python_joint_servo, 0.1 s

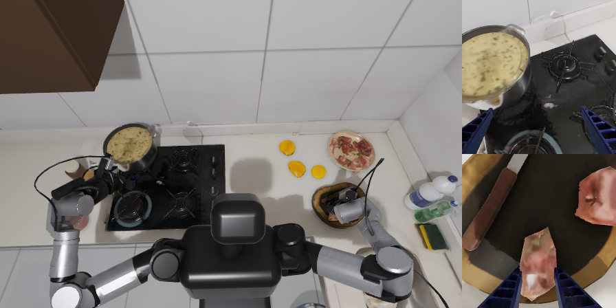R joints 110 -80 -89 -132 -90 44 -40, 198 -504 56, 29 -20 -94, -57 -82 0, 36. L joints 56 77 86 -114 122 62 111, 346 423 282, 75 -29 -59, -37 -93 -2, 103. Camera -128 -6 1214, 50 -1 -86, -3 -100 -1
right.servo_j([1.916, -1.400, -1.556, -2.309, -1.567, 0.768, -0.693])
right.gripper.move(0.036)
left.servo_j([0.981, 1.344, 1.497, -1.988, 2.122, 1.082, 1.944])
left.gripper.move(0.103)

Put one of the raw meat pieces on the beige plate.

right.servo_j([1.904, -1.375, -1.590, -2.306, -1.621, 0.808, -0.732])
right.gripper.move(0.027)
